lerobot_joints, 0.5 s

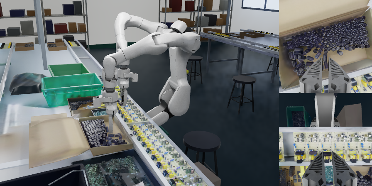R joints 30 -19 -126 -110 7 9 55, 396 10 92, 3 2 -100, -2 100 2, 34. L joints -22 30 137 -60 -125 66 0, 557 292 56, 0 -1 -100, -27 -96 1, 26. Camera 906 1753 826, -32 -88 -34, -94 34 0
{"right_j1.pos": 30.0, "right_j2.pos": -18.8, "right_j3.pos": -126.5, "right_j4.pos": -109.8, "right_j5.pos": 6.9, "right_j6.pos": 8.7, "right_j7.pos": 55.3, "right_grip.pos": 28, "left_j1.pos": -22.2, "left_j2.pos": 30.5, "left_j3.pos": 137.4, "left_j4.pos": -60.1, "left_j5.pos": -124.8, "left_j6.pos": 65.6, "left_j7.pos": -0.1, "left_grip.pos": 22}

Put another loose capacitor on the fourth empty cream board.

{"right_j1.pos": 29.9, "right_j2.pos": -18.9, "right_j3.pos": -126.7, "right_j4.pos": -109.7, "right_j5.pos": 6.5, "right_j6.pos": 8.4, "right_j7.pos": 54.9, "right_grip.pos": 25, "left_j1.pos": -22.8, "left_j2.pos": 29.8, "left_j3.pos": 139.5, "left_j4.pos": -60.5, "left_j5.pos": -125.4, "left_j6.pos": 64.5, "left_j7.pos": -1.0, "left_grip.pos": 23}
